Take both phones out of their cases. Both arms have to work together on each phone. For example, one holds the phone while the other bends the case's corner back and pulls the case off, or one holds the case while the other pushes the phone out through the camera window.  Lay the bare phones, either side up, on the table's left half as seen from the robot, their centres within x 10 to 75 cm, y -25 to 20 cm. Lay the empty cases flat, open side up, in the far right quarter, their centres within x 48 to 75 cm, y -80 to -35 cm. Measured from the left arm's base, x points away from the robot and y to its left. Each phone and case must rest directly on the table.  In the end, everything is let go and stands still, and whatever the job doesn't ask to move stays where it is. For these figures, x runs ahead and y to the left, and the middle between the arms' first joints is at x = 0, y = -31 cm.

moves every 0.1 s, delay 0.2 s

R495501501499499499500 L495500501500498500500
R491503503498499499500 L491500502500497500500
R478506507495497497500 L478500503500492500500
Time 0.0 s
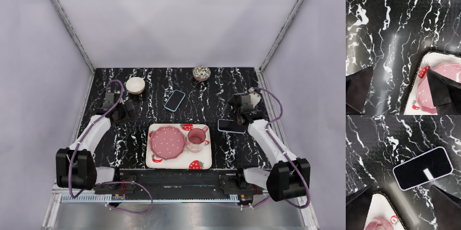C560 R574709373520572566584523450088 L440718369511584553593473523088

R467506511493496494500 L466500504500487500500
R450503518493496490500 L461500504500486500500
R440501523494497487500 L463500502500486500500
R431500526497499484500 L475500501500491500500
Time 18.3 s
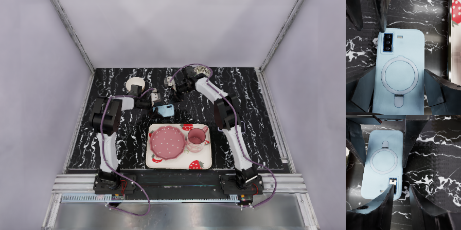C560 R489726405416552488486500599024 L482738395590542510512498401075

R502511500497501500500 L500496501
R502511501497501500500 L500496501
R501510500 L500497501
R500508499 L500496501
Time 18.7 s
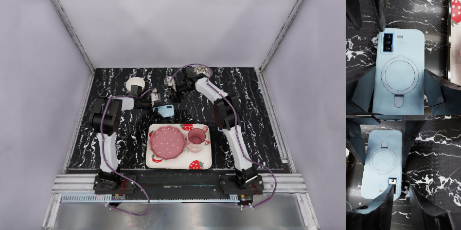C560 R489727405416552488487501599024 L482739394590543510512497401075

R500504499 L500497501
L500497501
R500498500 L500497501
R500498500 L500497501
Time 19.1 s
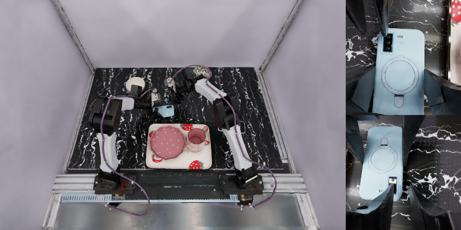C560 R489729405416553488487503599024 L482739394590543510512497401075

R500498500 L500497501
R500498500
hold
hold
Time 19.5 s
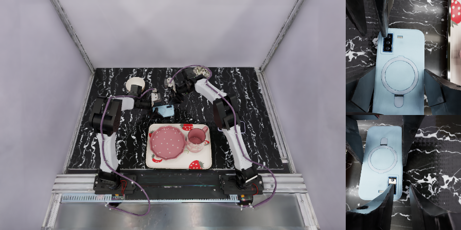C560 R489729405416553488488503599024 L482738394590542510512498401075

R500498500
R500498500
hold
R500498500
R500498500
hold
R499500500501500499500
R498501499501501497500
R495502499502502493500
R493504498503502490500
R495506500503503490500
R494507499503502491500
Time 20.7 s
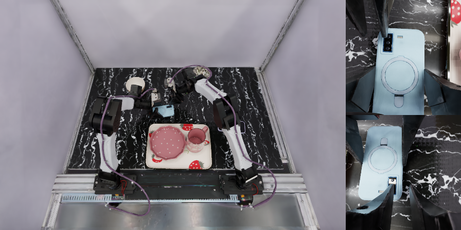C560 R489729405416553488488503599024 L482738394590542510512498401075

R496512498502502493500
R499514500501502494500
R500518501501502495500
R500523500501502496500 L501499500
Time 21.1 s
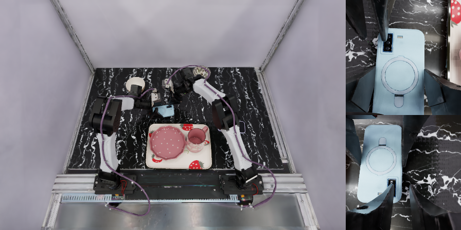C560 R488730405419557490488501599024 L482738394590542510512498401075

R500524500501502496500 L501497500
R500523500501502496500 L500495501
R500517502501502496500 L501494501
R500517501501501496500 L501492502
